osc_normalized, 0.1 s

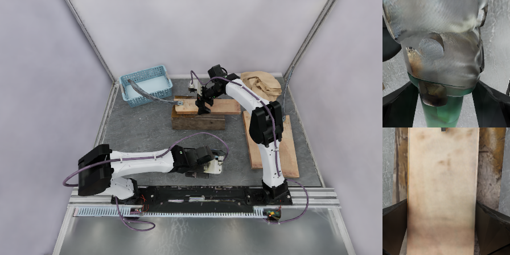R 434 -1 117, 3 73 -69, 100 -3 2, 81. L 140 23 74, 29 -33 -90, -95 5 -32, 67. Camera -113 13 855, 49 3 -87, 1 -100 -3

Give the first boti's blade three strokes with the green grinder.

[0.002, 0.000, 0.000, 0.001, -0.002, -0.007, 0.08, -0.008, -0.008, -0.008, 0.002, 0.002, -0.006, 0.39]
